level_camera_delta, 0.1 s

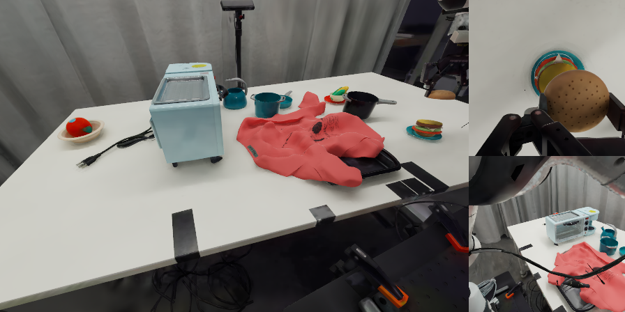R 664 257 609, -3 98 -21, -91 6 41, 63. Camera 399, -2 62 78, 100 4 0

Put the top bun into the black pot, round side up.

R501500501500500500459
